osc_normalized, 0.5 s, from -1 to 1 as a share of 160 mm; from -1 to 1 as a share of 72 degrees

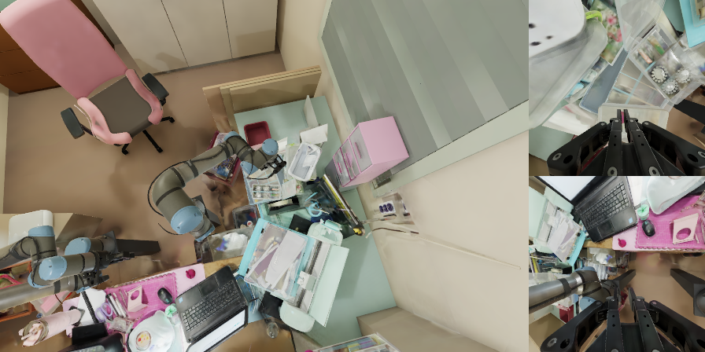R 165 23 347, 9 41 -91, -8 -90 -42, 22. L -34 798 176, 0 -1 -100, 36 -93 1, 8. Camera 366 594 1547, -25 11 -96, 39 92 1

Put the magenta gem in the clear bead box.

[0.000, 0.000, 0.000, 0.000, 0.000, 0.000, 0.49, 0.645, -0.413, -0.010, -0.001, 0.002, -0.476, 1.00]
